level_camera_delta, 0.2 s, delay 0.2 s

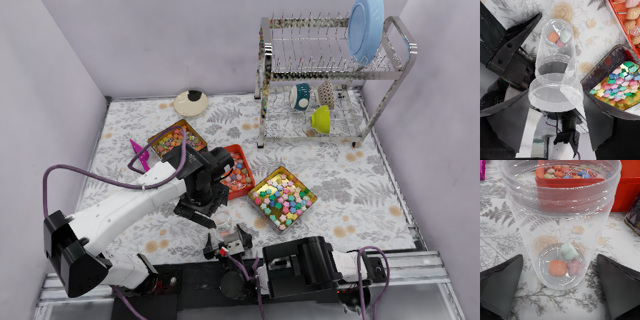R -59 811 221, -30 4 95, 95 1 30, 91. L -70 671 231, 0 100 -1, 40 1 92, 64. Camera 831, -1 86 52, 100 1 0

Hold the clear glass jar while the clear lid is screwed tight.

R500500500500500500501 L502500500500499500493
